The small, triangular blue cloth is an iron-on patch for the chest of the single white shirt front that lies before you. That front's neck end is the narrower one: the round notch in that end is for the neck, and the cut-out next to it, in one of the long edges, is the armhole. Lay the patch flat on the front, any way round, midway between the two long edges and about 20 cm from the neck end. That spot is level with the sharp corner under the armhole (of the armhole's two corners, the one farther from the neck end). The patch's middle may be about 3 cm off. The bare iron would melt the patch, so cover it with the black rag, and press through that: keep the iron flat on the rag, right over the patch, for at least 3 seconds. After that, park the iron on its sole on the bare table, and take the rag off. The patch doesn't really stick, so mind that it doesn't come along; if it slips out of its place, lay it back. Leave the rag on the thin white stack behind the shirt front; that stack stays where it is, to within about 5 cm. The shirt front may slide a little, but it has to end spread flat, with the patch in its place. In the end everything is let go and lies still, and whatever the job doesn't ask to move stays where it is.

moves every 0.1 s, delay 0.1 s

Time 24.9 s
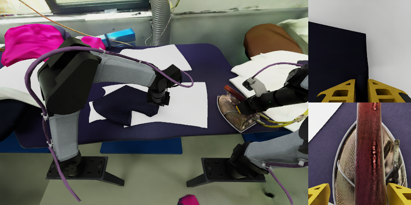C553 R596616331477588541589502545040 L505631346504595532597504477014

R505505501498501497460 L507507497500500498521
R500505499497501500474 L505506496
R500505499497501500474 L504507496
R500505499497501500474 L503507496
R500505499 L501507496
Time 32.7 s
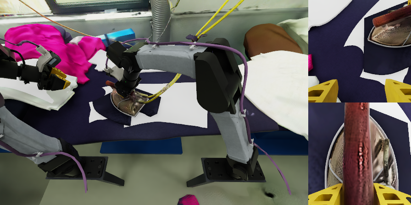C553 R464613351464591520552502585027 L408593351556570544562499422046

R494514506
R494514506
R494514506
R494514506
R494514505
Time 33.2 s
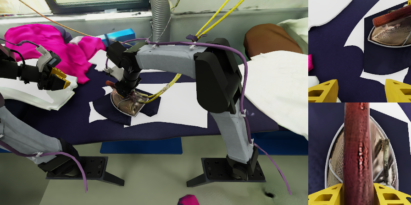C553 R464613351464591520552502585027 L408593351556570544562500422046

R494514506
R494514506
R494514506
R494514506
R494514506
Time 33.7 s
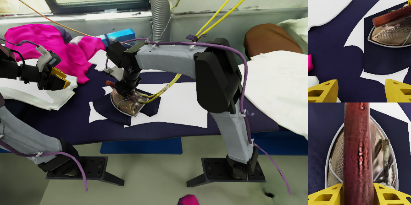C553 R464613351464591520552502585027 L408593351556570544562500422046

R494514506
R494514506
R494514506
R494514506
R494514506
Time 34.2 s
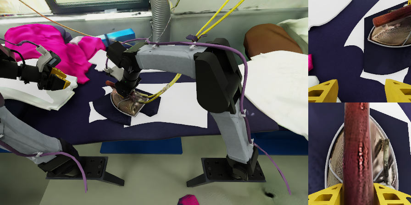C553 R464613351465591520552502585027 L408593351556570544562499422046

R494514505
R494514506
R494514506
R494514505
R494514506
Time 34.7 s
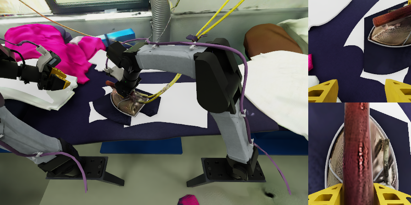C553 R464613351465591520552502585027 L408593351556570544562499422046

R494514506
R494514506
R494514506
R494514506
R494514506
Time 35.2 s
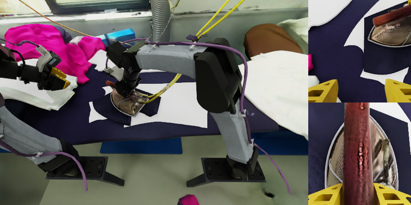C553 R464613351465591520552502585027 L408593351556570544562500422046

R490501508505499504490
R487487510507499507490
R483471512509499511490
R479455515511499515490
R475439518514499518490
R472423520516499522490
R473405519517500523490
R475387519518500524490
R494380518519503524490
R511375518521505524490
R530381520523507525490
R550383519524509525490
R560386524525511525490
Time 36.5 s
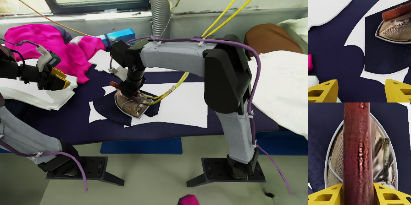C553 R476611346471594516556504583027 L408593351556570544562500422046

R559391530528512525490
R551396533531511526490
R546401532533508525490
R543405533534506524490
R542409534535505523490
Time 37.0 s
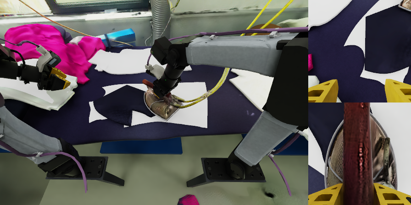C553 R509609344477595519571504570027 L408593351556570544562500422046

R541413535535504521490
R543417536535504519490
R543421536534502516490 L510506504499500501500
R543425534534501514490 L521511509
R544429531533500512490 L538522516498500503500
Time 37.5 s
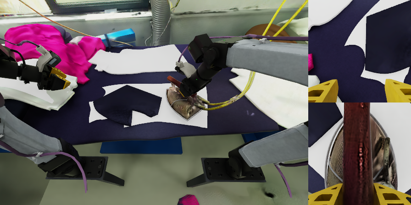C553 R535606344477594525581504559027 L408593352556570544563500422046

R546433527532499510490 L552530520497500503500
R548435525531499507490 L555532525498499505500
R549438525530498505490 L550531530500497506500
R550439526531497503490 L535533528502495505500
R551441527531496502490 L523537525503494504500
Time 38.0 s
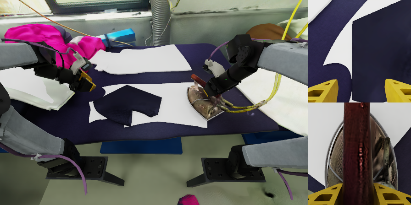C553 R561606342479594528588506547027 L430606359556575535557495418046

R553443526531496500490 L511536520503494502500
R554445526530496498490 L507532516502495502500
R554447526529496497490 L505518511504497501500
R554449528528495496490 L503509508504498501500
R545456532527494496490 L502505503503499501500
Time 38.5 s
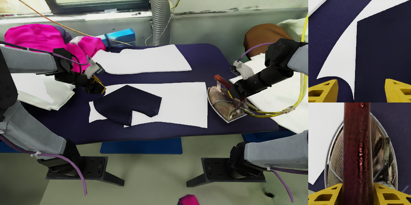C553 R585606338482593531592505538027 L434617364553576538561497421046

R537459536527493495490 L502505501
R525461540528492494490 L503505499
R517464543529492494490 L503505498
R513469545530492495490 L503505497
R510476543529493496490 L502503498
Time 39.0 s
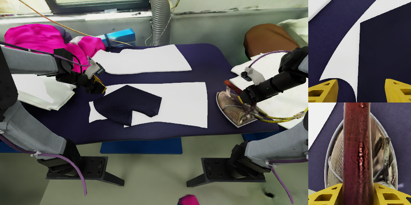C553 R595611336482594530593506536027 L435618365552575540562499422046

R508482538526494496490
R508484535523495496490
R508486529519496497490
R506493520513497498490
R505498513509498499490
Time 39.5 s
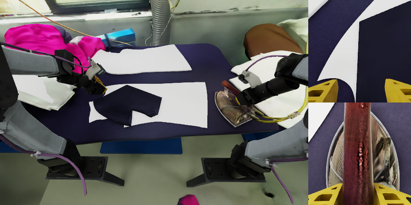C553 R595616338482592534592504539027 L435618365552576540562499422046

R504503508505499500490
R503502508505499500490
R504502508505499500490
R504502508505499500532
R504502508505499500532
R504501508505499500527
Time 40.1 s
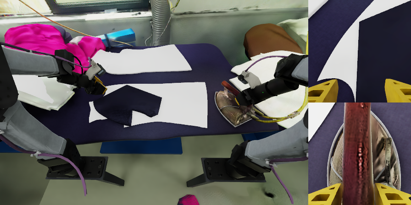C553 R595617339481592534592504540044 L435618365552576540562499422046

R504498507505499499500
R503498505504499500500
R501499503
hold
hold
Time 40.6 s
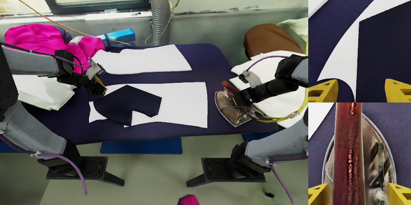C553 R596617341481590538592502540058 L435618365552576540562499422046

hold
hold
hold
R500489495 L508508506500501500500
R500477492 L516516512499502501500
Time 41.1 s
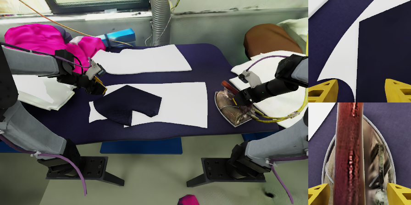C553 R596617341481590539591502541058 L435618365552576540562499421046

R500462489 L523525518499503502500
R500447489501502499500 L525534523498502502500
R501433489504505499500 L518532524499500502500
R499429486504508501500 L512525525501499502500
R497435485503510503500 L504517523503498502500
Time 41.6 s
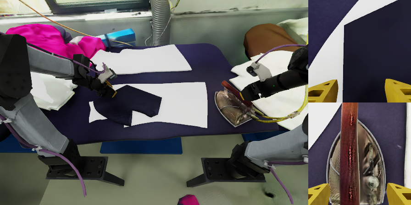C553 R599603340484589542592498539058 L445629367553578533557496418046

R495442484502510505500 L500513521504498501500
R493456485501509505500 L497512518504499501500
R493464486500508505500 L496514515504499501500
R492475489500506504500 L496517511
R493481491500504503500 L495518509
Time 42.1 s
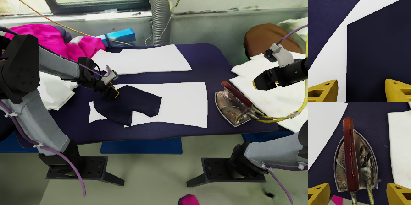C553 R600587337486587547595499531058 L446633370552578535558498418046

R494485493500504502500 L495517506
R496485494501503501500 L495517502
R497485495501503500500 L495516501498499501460
R497484496502503500500 L495516500498499501460
R497486497 L495516499497499501473
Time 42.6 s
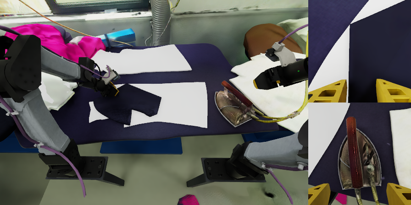C553 R599585336485587546596501529058 L446634372552576538558501418018

R498492497 L495517496496499501491
R499498498 L496514496496499501492
L497513496496500501492
L497499493496500501492
L497484490496500501492
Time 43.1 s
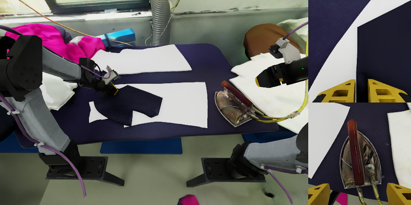C553 R598582335486587548596501528058 L446634373552576538558502418008

L497475488496500501492
L498466487497500501492
L498469493
L498474500
L498481504
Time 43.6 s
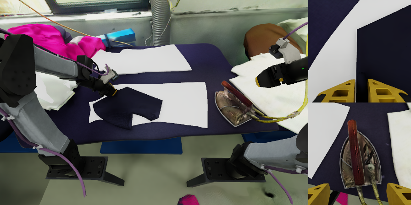C553 R598582335486587548596501527058 L446630368552579534558497418008

L498483506503500500492
L498483507504500500492
L498486508505500500492
L499492505503500500492
L499498502
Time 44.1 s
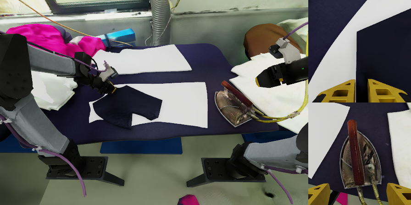C553 R598582335486587548596501527058 L446626369552578535558498419008

hold
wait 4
L505486498501503499492
L509472496502506498492
L518455490502509497492
L528444483502511495492
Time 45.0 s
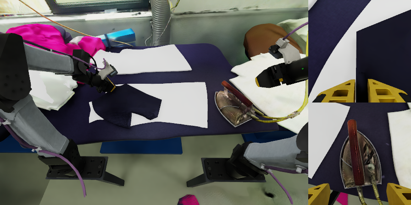C553 R598583335485587547596501527058 L445622369551578536557500418008

L541443474500512493492
L552446465498513492492
L556450461496513492492
L555451462495511492492
L553450464495509492492
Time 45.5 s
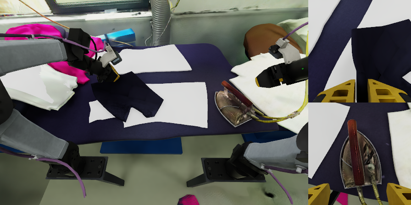C553 R598583335485587547596501527058 L459598363559573534544506410008

L553449464495508491492
L552449464494508492492
L550449465494507492492
L545454468494506493492
L540461471494505494492
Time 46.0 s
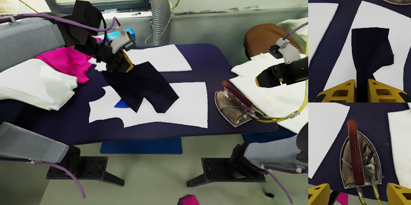C553 R598583335485587547596501527058 L479577353568568527532505405008

L530472477494503496492
L522480482495502497492
L513492489494500498492
L507499493495499499492
L505502496496499500492
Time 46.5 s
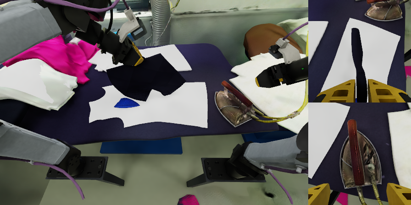C553 R598583335485587547596501527058 L489566346572566522527503404008

L505502497497500500492
L506501498
L506500498
L505501499
L503502500
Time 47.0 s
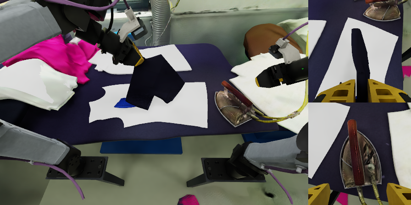C553 R598583335485587547596501527058 L489565345572566521527501404008

L502503501
L502503502
L501503502
L501503502
L500501502
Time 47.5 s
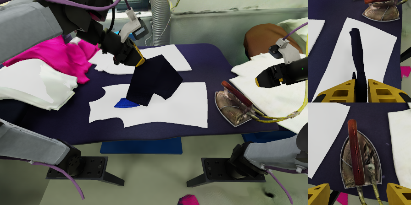C553 R598583335485587547596501527058 L490566345572566520527499404008

hold
hold
hold
hold
hold
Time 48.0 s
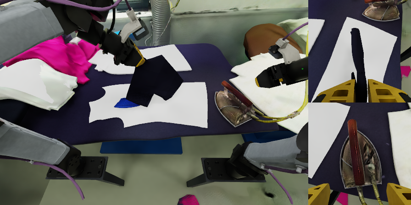C553 R598583335485587547596501527058 L490566345572566520527499404008

hold
hold
hold
hold
hold
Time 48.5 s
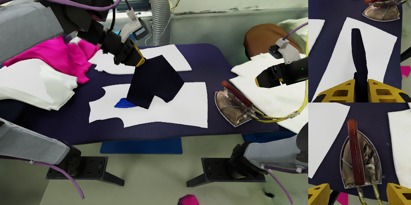C553 R598583335485587547596501527058 L490566345572566520527499404008

hold
hold
hold
hold
hold
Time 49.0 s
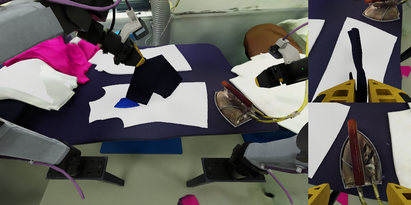C553 R598583335485587547596501527058 L490566345572566520527499404008

hold
hold
hold
hold
hold
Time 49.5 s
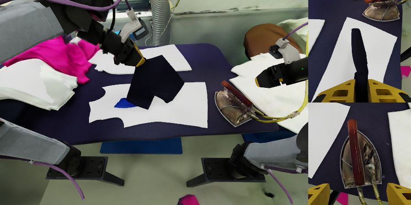C553 R598583335485587547596501527058 L490566345572566520527499404008

hold
hold
hold
hold
hold
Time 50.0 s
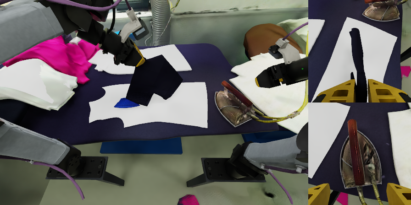C553 R598583335485587547596501527058 L490566345572566520527499404008

hold
hold
hold
hold
hold
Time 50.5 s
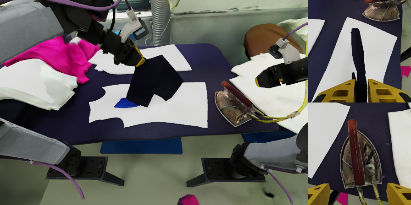C553 R598583335485587547596501527058 L490566345572566520527499404008

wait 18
L499496513500498498492
L498492527500496497492
L496486547501494496492
L493483560501492494492
L492486566501491493492
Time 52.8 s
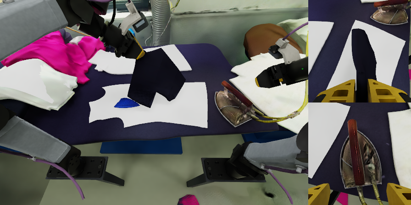C553 R598583335485587547596501527058 L489563356572565525532501405008

L493491565500491491492
L495498566501490490492
L496502568502488489492
L496505570503486488492
L496505573504485488492
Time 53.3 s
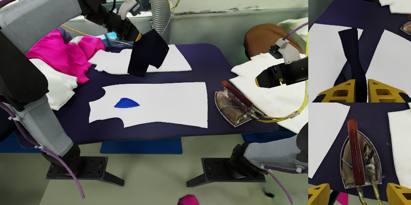C553 R598583335485587547596501527058 L485564384571559539546502411008

L495504576505483488492
L493503579506482489492
L487506578506481489492
L482509578506479489492
L467522569503479494492
